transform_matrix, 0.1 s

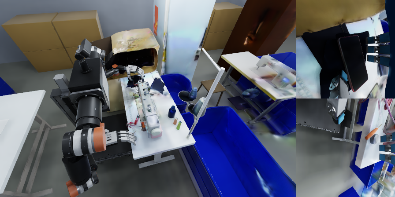R 106 -298 7, 17 -17 -97, -83 50 -23, 138, tips -102 -36 149, -163 -200 127, -132 -215 127, -104 -235 124. L 374 442 42, 5 -2 -100, 99 11 5, 88, tips -102 51 143, -126 157 144, -96 171 143, -65 182 139. Camera 230 -777 1038, 16 65 -74, 97 -24 0
right matrix: -0.525 -0.835 0.167 0.106 -0.849 0.499 -0.174 -0.298 0.062 -0.233 -0.970 0.007; gripper: 0.138; thumb: -0.102 -0.036 0.149; index: -0.163 -0.200 0.127; middle: -0.132 -0.215 0.127; ring: -0.104 -0.235 0.124
left matrix: -0.107 0.993 0.050 0.374 0.994 0.109 -0.022 0.442 -0.027 0.047 -0.999 0.042; gripper: 0.088; thumb: -0.102 0.051 0.143; index: -0.126 0.157 0.144; middle: -0.096 0.171 0.143; ring: -0.065 0.182 0.139

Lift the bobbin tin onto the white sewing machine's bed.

right matrix: -0.525 -0.834 0.167 0.109 -0.849 0.500 -0.173 -0.298 0.061 -0.233 -0.971 -0.002; gripper: 0.141; thumb: -0.102 -0.037 0.149; index: -0.163 -0.199 0.128; middle: -0.131 -0.214 0.128; ring: -0.103 -0.234 0.125
left matrix: -0.107 0.993 0.051 0.374 0.994 0.108 -0.021 0.442 -0.027 0.048 -0.998 0.041; gripper: 0.090
